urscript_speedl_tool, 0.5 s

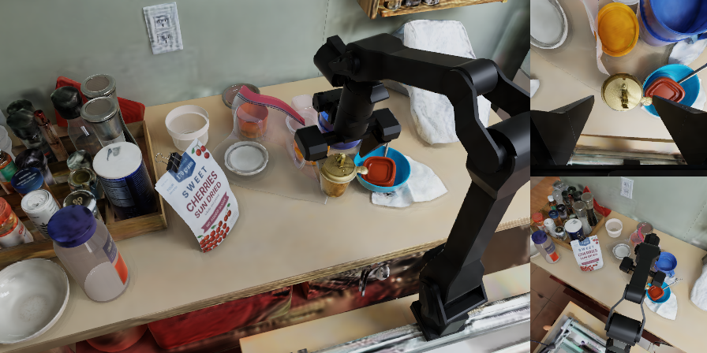R 147 618 557, -3 100 7, 94 1 33, 86. Camera 712, 0 77 64, 100 0 0

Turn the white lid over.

speedl(in_tool([0.005, -0.004, -0.058, -0.01, 0.00, 0.02]), a=5)
rq_move(0)
